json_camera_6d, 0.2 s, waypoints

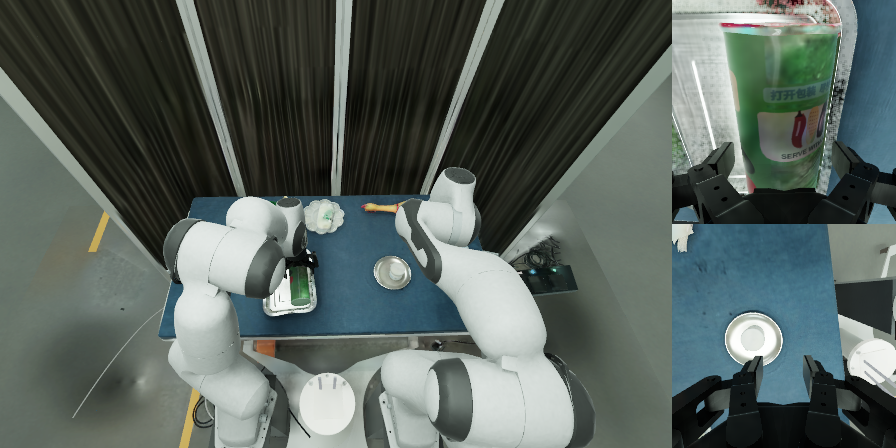R 259 86 1047, -6 60 80, -17 78 -60, 37. L -134 182 1254, 2 76 65, 99 -11 9, 85. Camera 1185, 2 -57 -82
{"right": {"position": [0.259, 0.086, 1.047], "rotation": [0.984, 0.172, -0.054, -0.170, 0.782, -0.600], "gripper": 0.037}, "left": {"position": [-0.134, 0.182, 1.254], "rotation": [-0.140, -0.645, 0.751, 0.990, -0.108, 0.091], "gripper": 0.085}}

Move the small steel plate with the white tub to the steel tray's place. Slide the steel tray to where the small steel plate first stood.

{"right": {"position": [0.273, 0.084, 1.089], "rotation": [0.951, 0.295, -0.091, -0.281, 0.706, -0.650], "gripper": 0.017}, "left": {"position": [-0.142, 0.166, 1.228], "rotation": [-0.138, -0.646, 0.751, 0.990, -0.114, 0.084], "gripper": 0.085}}
